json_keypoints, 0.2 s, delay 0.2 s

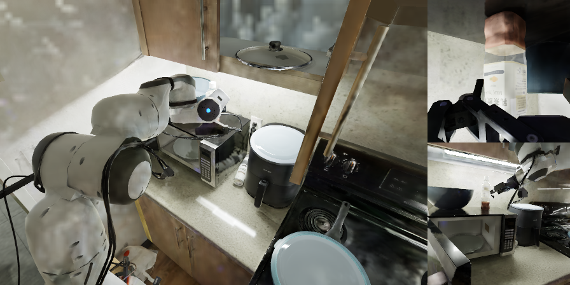R 748 168 396, 75 47 -47, -54 84 -2, 88. Camera -5 -322 883, 68 42 -61, 53 -85 0
{"arm": {"points": [658.0, 110.9, 452.2, 776.9, 122.4, 397.2, 718.3, 213.0, 395.1]}}

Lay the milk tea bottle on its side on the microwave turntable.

{"arm": {"points": [669.4, 97.3, 450.4, 789.0, 110.3, 397.2, 730.6, 200.8, 397.0]}}
